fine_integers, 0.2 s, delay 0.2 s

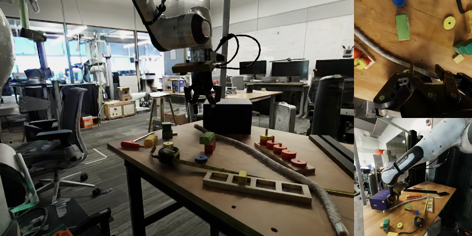R 634 224 108, 1 -5 -100, -29 95 -5, 52. Camera 61 -304 257, 63 75 -21, 76 -65 -3
63400,22377,10751,-4639,31030,-829,5201

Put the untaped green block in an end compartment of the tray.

57084,30210,11141,5541,30964,-169,5204
